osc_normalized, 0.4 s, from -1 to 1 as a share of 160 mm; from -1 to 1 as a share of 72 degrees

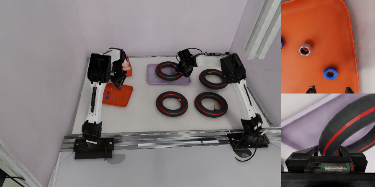R 517 -135 49, 57 9 -82, 36 86 34, 43. L 419 282 41, -2 0 -100, 86 -51 -2, 33. Camera -560 187 939, 71 -3 -71, -4 -100 0

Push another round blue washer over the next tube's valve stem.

[0.011, 0.003, -0.089, 0.000, 0.000, 0.000, 0.29, 0.000, 0.000, 0.000, 0.000, 0.000, 0.000, 0.26]
